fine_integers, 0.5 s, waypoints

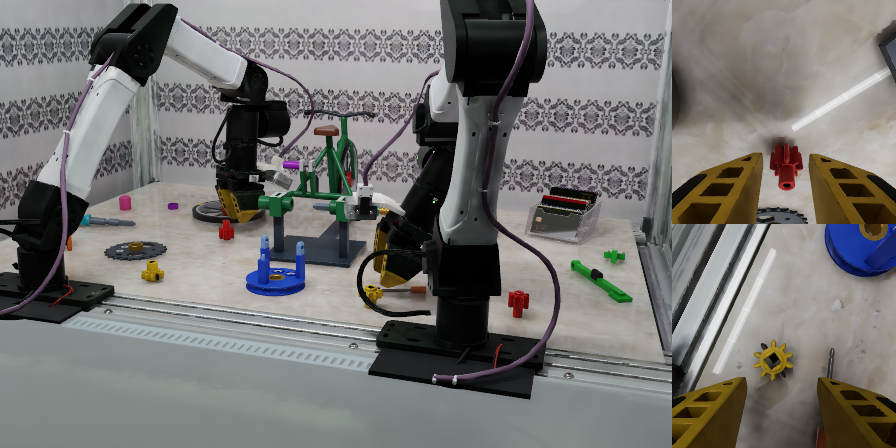R 121 -176 50, -16 45 -88, 92 40 4, 48. L 367 161 44, -7 4 -100, -62 -79 1, 29. Camera -865 -412 398, 92 29 -27, 30 -95 1
12082,-17639,5000,-14723,-22781,-4273,4834,36698,16080,4366,-29526,10216,1205,2888

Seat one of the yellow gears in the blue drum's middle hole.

10791,-16513,2541,-14751,-22437,-4024,4958,34938,17506,3603,-29071,10298,2287,2864
